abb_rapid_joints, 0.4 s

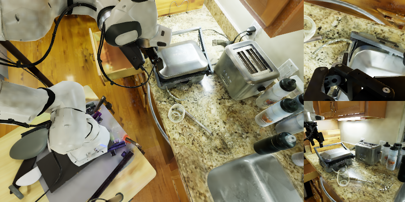R joints -30 -38 33 -153 25 126 -10, 396 27 258, 14 0 -99, 9 100 1, 84. Camera 90 -339 871, 27 33 -90, 77 -64 0
MoveAbsJ [-29.9,-38.3,32.7,-152.9,25.1,125.7,-9.7], vmax, fine, tool0;
g_MoveTo 83.8;

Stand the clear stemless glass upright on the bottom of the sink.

MoveAbsJ [-35.3,-38.3,30.3,-157.8,24.7,133.1,-11.4], vmax, fine, tool0;
